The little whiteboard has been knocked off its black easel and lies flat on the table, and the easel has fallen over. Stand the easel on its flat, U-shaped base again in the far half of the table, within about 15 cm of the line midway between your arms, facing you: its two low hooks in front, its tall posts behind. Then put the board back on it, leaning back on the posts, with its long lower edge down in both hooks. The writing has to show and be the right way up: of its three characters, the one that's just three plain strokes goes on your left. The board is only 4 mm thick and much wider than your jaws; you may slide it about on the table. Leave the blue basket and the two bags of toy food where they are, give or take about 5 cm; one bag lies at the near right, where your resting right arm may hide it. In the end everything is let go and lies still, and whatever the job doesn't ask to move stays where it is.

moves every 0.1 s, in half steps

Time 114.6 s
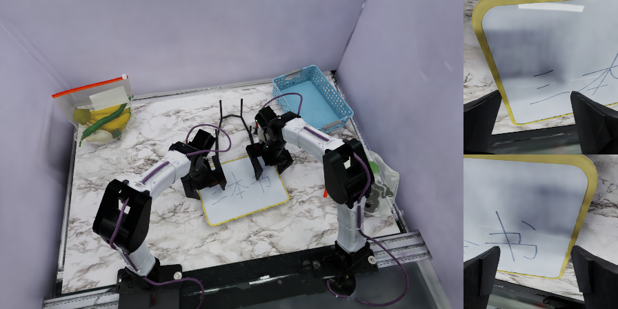C561 R531735360480598496592520533087 L481731342517598511594481530087

R429402528525520538500 L553416611544524476500
R427408540529522539500 L553428621546528478500
R425422529523516538500 L554440599540524477500
R423438541527518538500 L556454613542528478500
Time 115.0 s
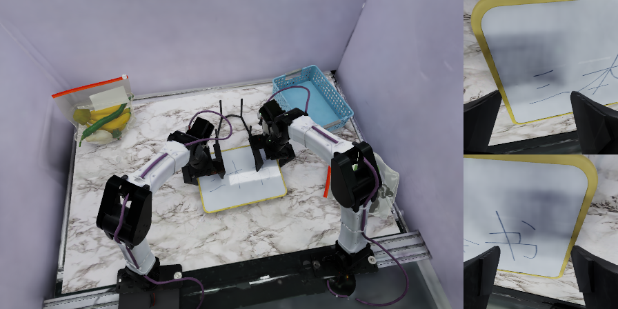C561 R531730365478597507595519526087 L480727352516597518596481519087

R422448553533520539500 L559464624544532476500
R422450551533518539500 L561466620544530474500
R424458552529516537500 L562474612540526474500
R424462550523512536500 L562476600534522473500
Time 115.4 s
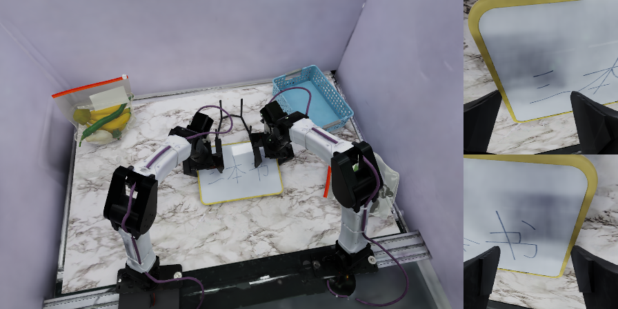C561 R531733370478596516596519520087 L479731360516596521598482509087

R425470544517508533500 L562482588526518472500
R428484538510504530500 L559490577520514473500
R430488526506502527500 L560482561518512472500
R432488522504500527500 L559474551518510472500
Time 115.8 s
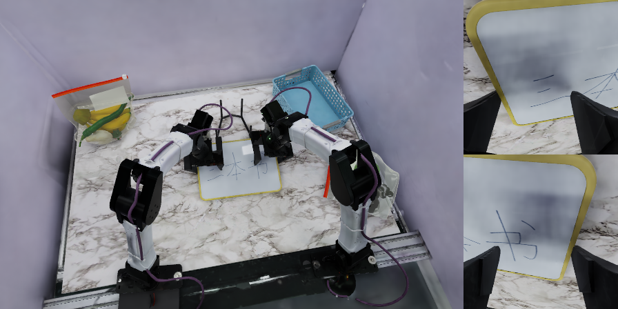C561 R531735373478596518597519517087 L478735365517596521598482507087

R434482521506500527500 L558476547518510474500
R436480521508500525500 L554480544518510474500
R446486521507500521500 L545486541515508478500
R457492518506502515500 L533492537514506484500
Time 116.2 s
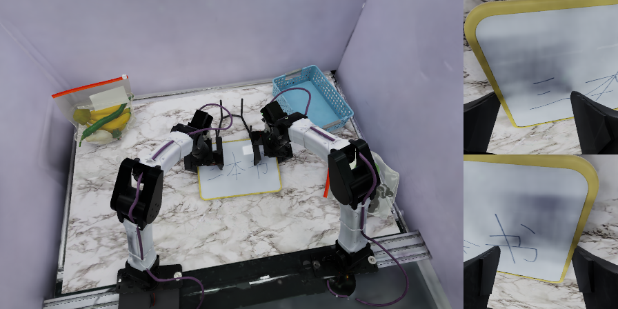C561 R531736373477596517597520517087 L478736366517596521598481506087

R457492518508502515500 L533490535514506484500
R465494517506502513500 L526494532512504488500
R473494516507502509500 L518496527509504491500
R478496515505502507500 L512500526509504493500
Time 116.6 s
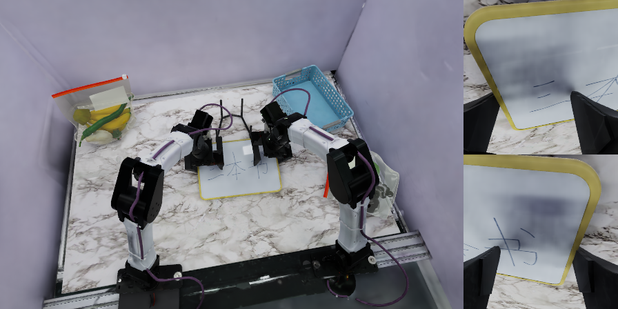C561 R531737373477596517597520516086 L479737366518596522598481506087

R482498516505504505500 L509500523509502495500
R486500514505504505500 L505500521507502495500
R488502512506504503500 L501504518507502497500
R492506511504504501500 L497508518506502499500
R492508511 L498510516504502501500
R493508509 L500510514
R492508511 L500510514
R492508511 L500510514
R492508511 L500510514
R493508509 L500510514
R492508511 L500510514
R492508511 L500510514
R493508509 L500510514
R482500510505500509500 L508502515507504491500
R475494508504498517500 L517496519509508483500
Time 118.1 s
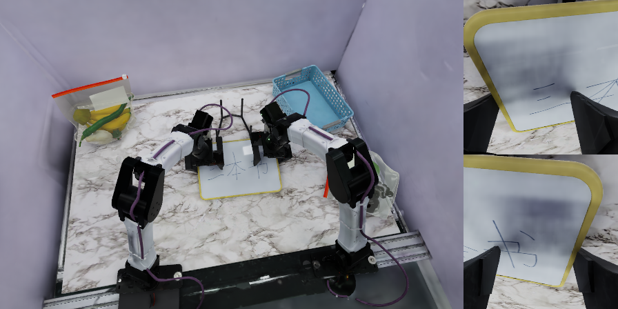C561 R531738373477596516597520516086 L479738367518596522598480506087

R468488510504496525500 L523490520510510475500
R460482508506494531500 L531482521512510471500
R456476508506494531500 L536478519512510471500
R456470508508494531500 L538472518514510472500
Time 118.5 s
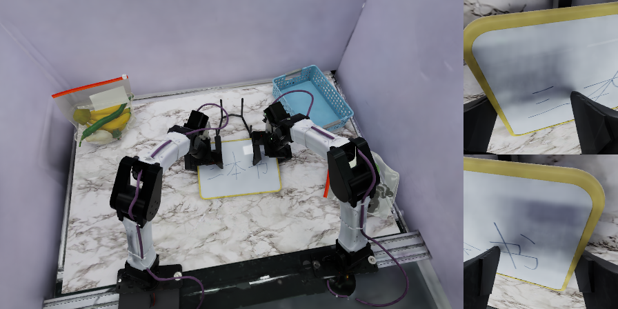C561 R530739374469594515595528516087 L479738368526594522596472505087

R458446510510494526500 L536448519516510476500
R456422512513494524500 L535424521517508478500
R456398524517494523500 L534400533523508479500
R454376536523494524500 L534378545527508480500
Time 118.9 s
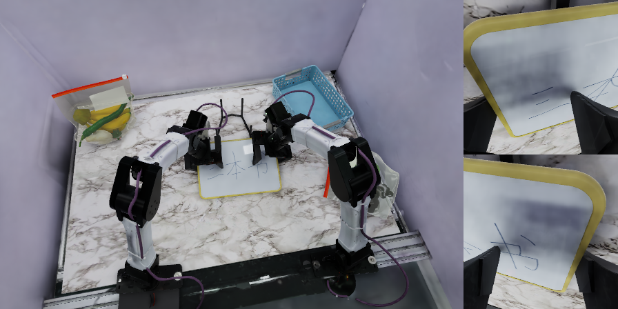C561 R529738374468593515594530516087 L479737368528593522596471504087

R451352562533492523500 L534356572537508481500
R452366554531492523500 L535368562535508481500
R448362563535492523500 L536366572539508483500
R445366571537490524500 L535370580541510484500
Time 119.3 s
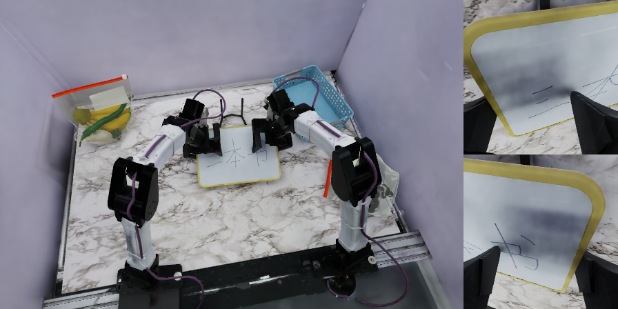C561 R529728383466591524594530519087 L479727377528591532595470500087

R447380557531490523500 L537384568535510485500
R443380573537490524500 L536384584539510485500
R441400570531490521500 L539406582534510487500
R438404580534488519500 L539412591534510487500
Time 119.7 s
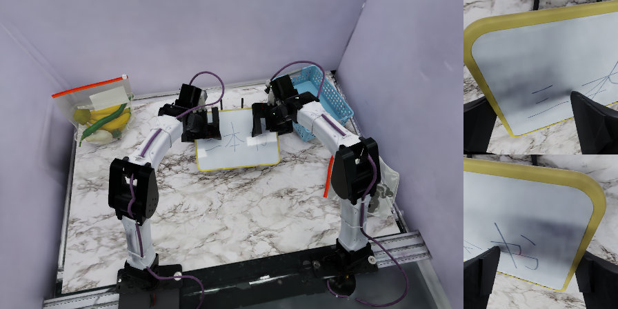C561 R528718394464586536593529522087 L478717389528586543596471496087

R437408574532488519500 L540418585534510487500
R436410567531486521500 L541418581534512487500
R436412561529486520500 L544420575532512487500
R437414558529486520500 L548422574532514487500
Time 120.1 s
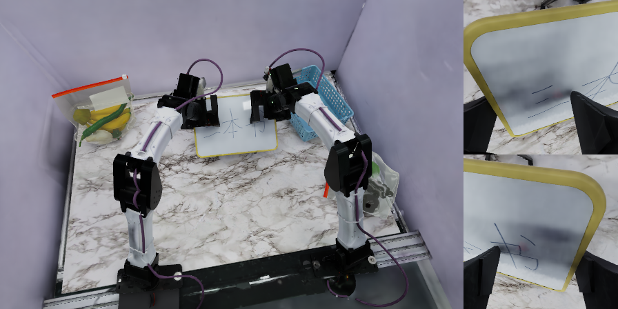C561 R527714406464582544593527526087 L477713400526582551596473494087

R437418547525486520500 L548428562528514486500
R436424535523486520500 L549432550526514486500
R435424527521486519500 L551434542524514485500
R436426521521486519500 L551434538524514485500
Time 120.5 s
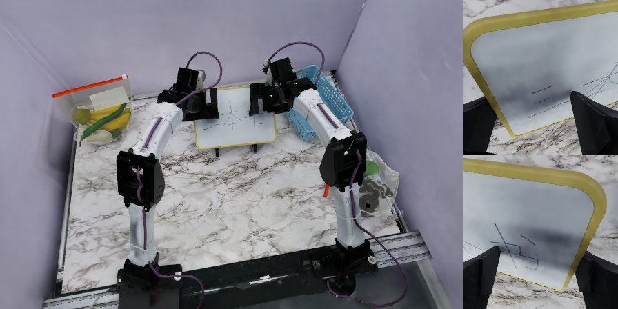C561 R526713413463580548593526527087 L476712407526579556596474492087

R437426519519486519500 L554434534522514485500
R437426517519484519500 L554434532522514485500
R435426517519484519500 L554434530522514485500
R435428513519484519500 L555436528520516485500
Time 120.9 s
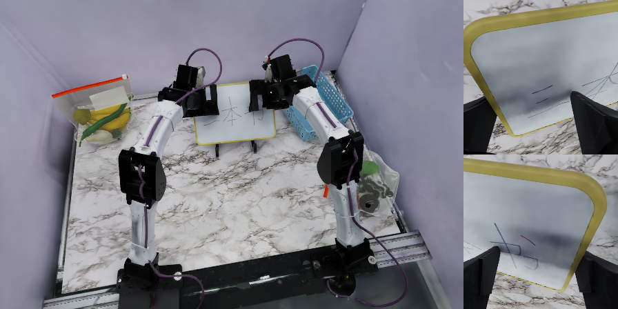C561 R526712417463579550593526528087 L476711410525578558596475492087

R434428509519484519500 L555436524520516485500
R437428503517486519500 L556436520520516485500
R436428499517486521500 L555438512518514484500
R436426497515486520500 L555436510518514484500
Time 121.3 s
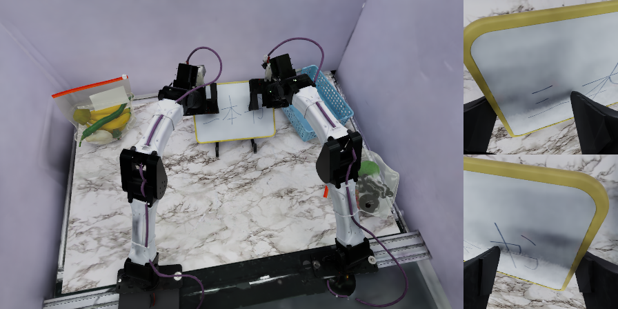C561 R526712418463578550593525528087 L476711412525577558596475491087

R436426497515486520500 L555436510518514484500
R436428497515486520500 L555436510518514484500
R438432495516486518500 L557436510519516483500
R441442491514486518500 L559436509519516483500
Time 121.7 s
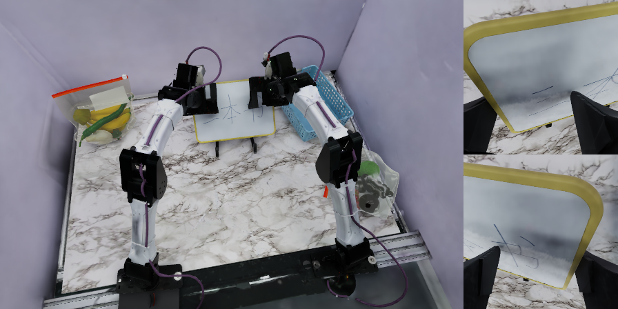C561 R525710419463577551592525529087 L475711412525577559597475491087

R441444491512486518500 L559436509519516483500
R443444492512486518500 L557438508517516482500
R443444492512486518500 L557438508517516482500
R443448492512486518500 L557440508516516484500
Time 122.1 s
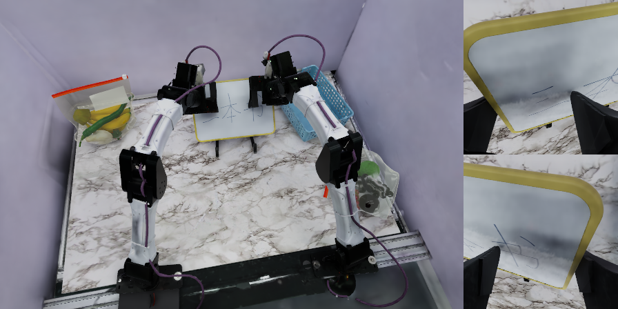C561 R525709419462577552592525529087 L475710413525576559597476491087

R443452490510486518500 L558444504514516484500
R443454490510486518500 L558448504514514484500
R443454488510486516500 L558450502514514484500
R443454488510486518500 L558452502513514482500
R443452488510486518500 L558452502513514482500
R443470490508486517500 L558468504511514483500
R441486491504486517500 L556484506509514483500
R439502491502488516500 L554500506505514482500
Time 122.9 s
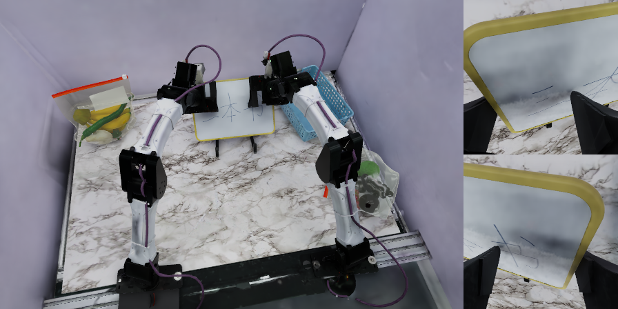C561 R525709419462576552592525529087 L475709413525576560597476490087

R439518491498488516500 L553514508503516482500
R439526487496488516500 L554520502501516482500
R440526481496488516500 L555518496501516482500
R443522476496488516500 L556512490501516482500
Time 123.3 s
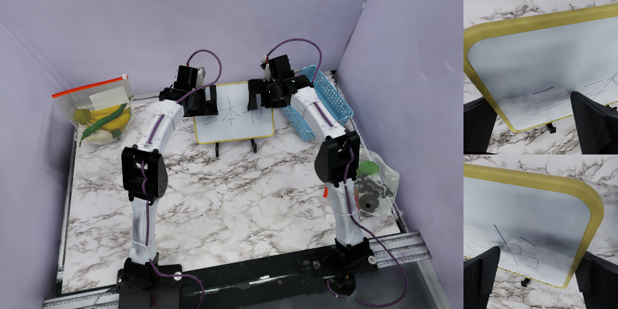C561 R525715419463578550592525529087 L475716413524578557597476491087

R443512476497488518500 L558502490503516480500
R445502474497488518500 L558496490503514480500
R447494472499490518500 L560492489505514479500
R450486468499490518500 L559486484505514479500
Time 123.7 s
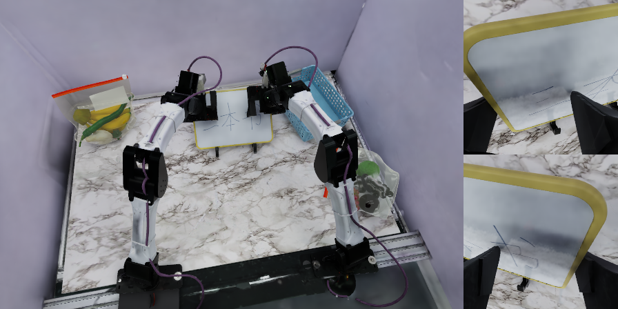C561 R524722417463580547592526528087 L474722411524581554597476492087

R451480465501490518500 L559480482507514479500
R454466467503490519500 L559466482509514479500
R454460471503490519500 L559460484509514481500
R454464467502490516500 L557464482507514483500
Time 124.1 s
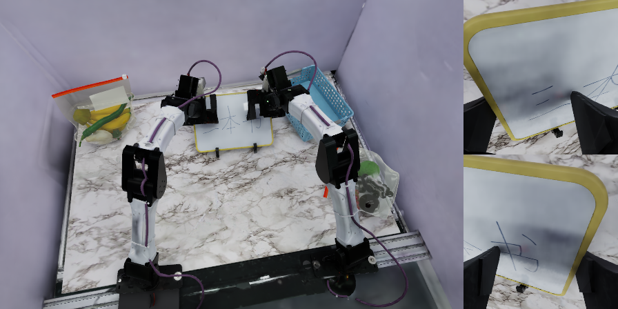C561 R524724416462580547592527527087 L475724410526580554596474492087

R455466463502490516500 L558466478507514483500
R455470459500490516500 L558470474505514482500
R455472459498490516500 L559472472505514482500
R455472461498488514500 L558472474502514484500
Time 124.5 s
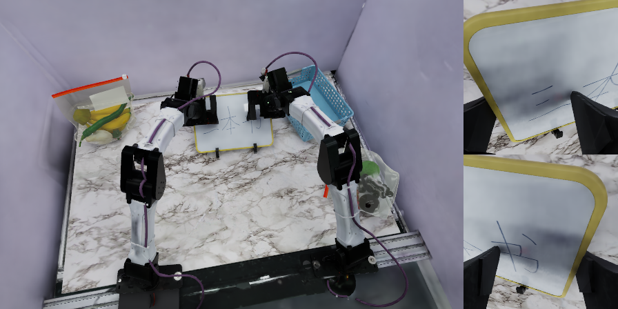C561 R524724416462579548592528528087 L475724409526579555596474492087

R457472461496488514500 L558472474502514484500
R457472461496488514500 L558472474500514484500
R457472461496488514500 L558472476500514484500
R457472461496488514500 L558472474500514484500
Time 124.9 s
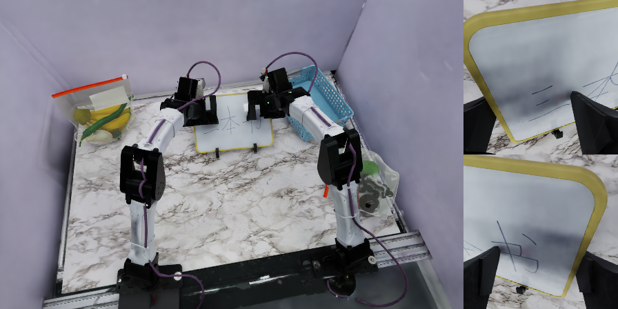C561 R524724416462579548592528528087 L475724409526579555596474492087

R457472461496488514500 L558472474500514484500
R457472461496488514500 L558472474500514484500
R457472461496488514500 L558472474500514484500
R470476469497490510500 L539476479500512488500
R485480476497492508500 L523480483499508490500
R498484484497494506500 L508484485499506494500
R510486489499496504500 L494486489501504496500
R521490497500496502500 L479490491500502498500
R530492502500498500500 L467494493500500500500
